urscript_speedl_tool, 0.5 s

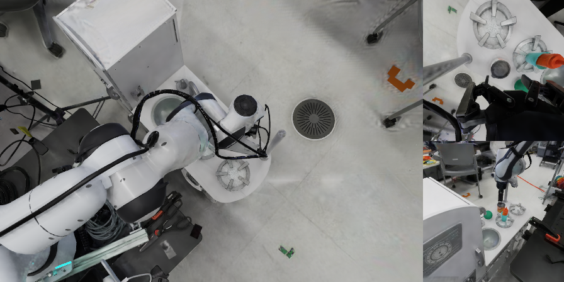R 89 1277 331, -3 100 2, -98 -3 19, 87. Camera 1376, 0 97 23, 100 0 0

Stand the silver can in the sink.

speedl(in_tool([0.012, -0.010, 0.015, 0.02, 0.02, 0.19]), a=5)
rq_move(3)
